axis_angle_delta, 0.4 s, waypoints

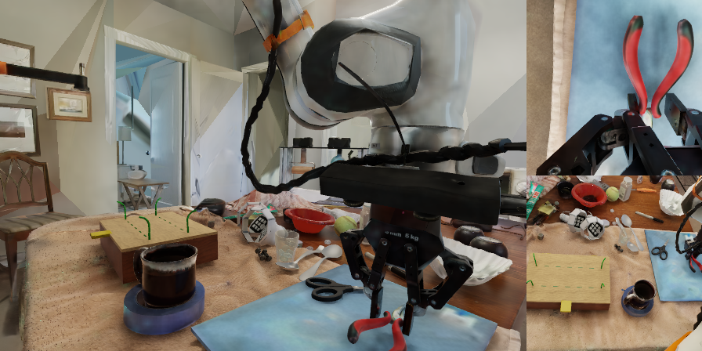R 489 -282 45, -2 3 -100, -14 99 3, 28. Camera 166 -401 233, 68 73 -9, 74 -68 3

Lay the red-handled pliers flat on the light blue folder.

position: 0.8 -0.9 -0.8; rotation: 0.06 -0.90 0.44 1.3; gripper: 0.0
